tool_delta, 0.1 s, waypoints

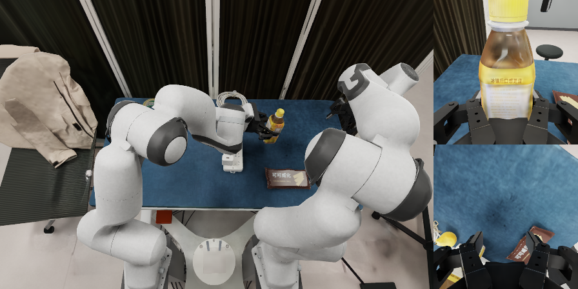R 476 862 596, -26 96 11, 47 22 -85, 60. L 254 947 634, 91 41 12, 14 -1 -99, 53. Camera 1118, 1 87 50, 100 -1 0

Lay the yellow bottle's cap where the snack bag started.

R499491485495507503501 L488494556499506501460
